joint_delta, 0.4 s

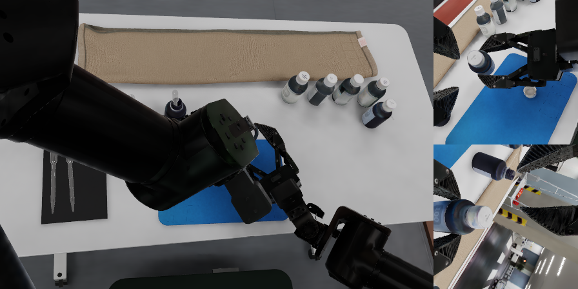R joints -11 -26 56 -83 -3 -5 -30, 481 -29 89, 92 36 -17, 40 -81 42, 48. L joints -111 28 -142 -126 3 37 -14, 439 31 170, 43 -34 -84, -35 79 -50, 41. Camera 147 209 855, 36 -20 -91, -8 -98 18

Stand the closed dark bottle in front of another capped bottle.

R555493397446369532426482 L610665572513593467653501
